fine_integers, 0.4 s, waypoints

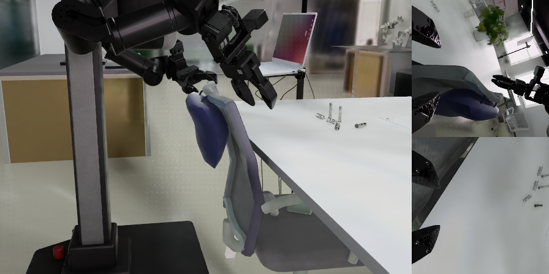R 280 -310 134, 52 32 -79, 51 -86 -1, 61. L 204 105 130, 34 -93 -17, -90 -27 -33, 71. Camera -51 -1402 333, 16 96 -24, 99 -16 0
27975,-30961,13422,-27140,-7494,-9252,6122,20399,10535,12951,14587,-14461,15684,7146

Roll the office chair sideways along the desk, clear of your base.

26035,-30435,12822,-27142,-7511,-9210,5995,20729,6425,11951,14572,-14483,15676,6706
